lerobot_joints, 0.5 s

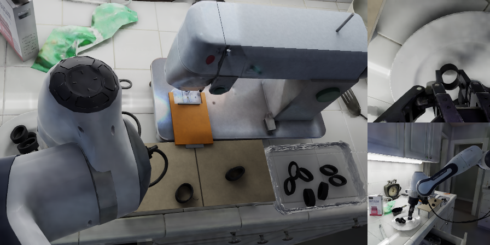R joints 14 39 4 -91 1 138 -15, 697 227 35, 12 11 -99, -52 85 3, 27. Camera 457 198 709, 41 -27 -87, -12 -96 25
{"j1.pos": 13.7, "j2.pos": 38.6, "j3.pos": 3.9, "j4.pos": -91.4, "j5.pos": 0.9, "j6.pos": 138.0, "j7.pos": -14.7, "grip.pos": 30}

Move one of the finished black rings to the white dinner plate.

{"j1.pos": 15.0, "j2.pos": 41.1, "j3.pos": 2.7, "j4.pos": -87.4, "j5.pos": -0.3, "j6.pos": 137.7, "j7.pos": -12.6, "grip.pos": 5}
